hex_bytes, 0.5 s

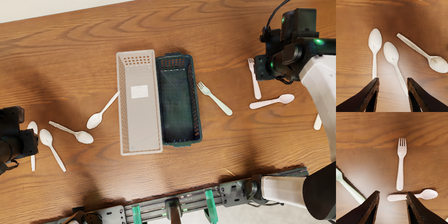R 289 609 259, 5 96 27, 99 -8 12, 37. L -392 623 50, -15 95 26, 97 10 21, 38. Camera 753, 1 98 21, 100 -1 0

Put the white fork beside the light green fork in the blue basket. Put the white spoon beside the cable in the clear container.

82D8C9A5285363585C9C67466949D47115EE81A9B2
